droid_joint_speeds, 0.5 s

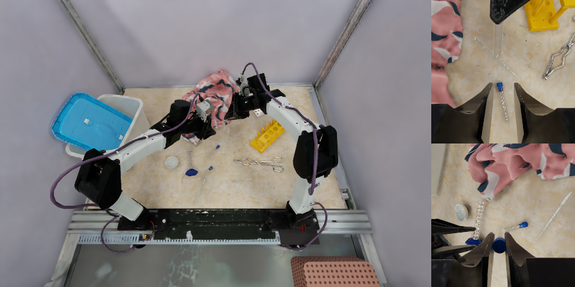R joints 20 108 92 -33 -32 22, 408 -56 172, 33 69 -65, 28 -73 -63, 11. L joints -31 92 62 -2 25 5, 350 14 156, 43 -76 -48, -81 -56 17, 23. Camera -107 -23 859, 48 3 -87, 0 -100 -3

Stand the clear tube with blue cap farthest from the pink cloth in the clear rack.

[-0.15, 0.15, 0.19, 0.03, 0.27, -0.34, 1.00, -0.24, 0.27, 0.46, -0.75, -0.57, -0.17, 0.59]
